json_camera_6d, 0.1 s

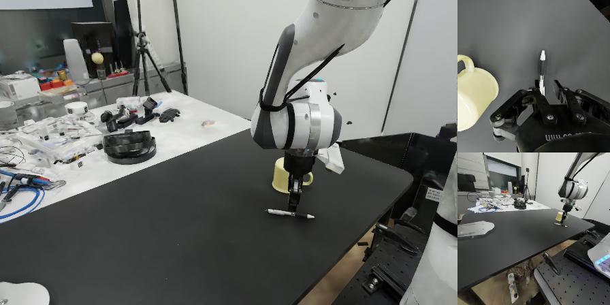R 179 142 830, 0 88 47, -22 46 -86, 33. Camera 559, 0 -88 -47
{"arm": {"position": [0.179, 0.142, 0.830], "rotation": [0.976, 0.101, -0.191, -0.216, 0.455, -0.864], "gripper": 0.033}}

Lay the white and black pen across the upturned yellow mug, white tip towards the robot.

{"arm": {"position": [0.178, 0.141, 0.832], "rotation": [0.976, 0.102, -0.192, -0.217, 0.455, -0.863], "gripper": 0.034}}
